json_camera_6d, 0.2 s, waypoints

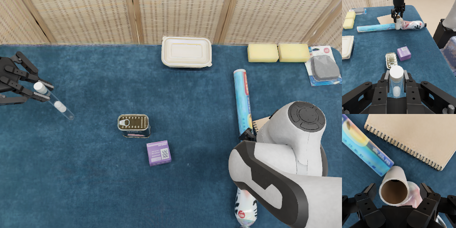R 260 124 791, 1 37 93, 71 65 -27, 76. L -305 -55 611, 74 34 57, -15 92 -35, 21. Camera 862, 1 -36 -93
{"right": {"position": [0.260, 0.124, 0.791], "rotation": [0.706, -0.661, 0.254, 0.708, 0.654, -0.267], "gripper": 0.076}, "left": {"position": [-0.305, -0.055, 0.611], "rotation": [0.651, -0.176, -0.738, -0.152, 0.923, -0.354], "gripper": 0.021}}

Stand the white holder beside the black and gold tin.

{"right": {"position": [0.260, 0.121, 0.801], "rotation": [0.705, -0.658, 0.264, 0.709, 0.660, -0.248], "gripper": 0.072}, "left": {"position": [-0.305, -0.055, 0.611], "rotation": [0.651, -0.175, -0.739, -0.154, 0.923, -0.354], "gripper": 0.000}}
